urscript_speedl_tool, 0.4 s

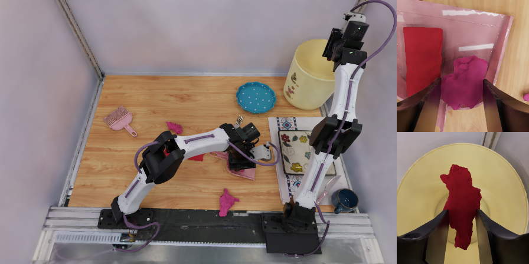R 514 654 750, 28 42 86, 95 0 -31, 34. L 150 922 387, 39 92 -4, -7 -1 -100, 50. Camera 966, -1 86 51, 100 2 0

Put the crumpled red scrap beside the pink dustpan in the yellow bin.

speedl(in_tool([0.000, 0.003, 0.001, 0.01, 0.00, 0.00]), a=5) # right
rq_move(177) # right
speedl(in_tool([0.002, -0.001, -0.001, 0.00, 0.01, 0.00]), a=5) # left
rq_move(133) # left
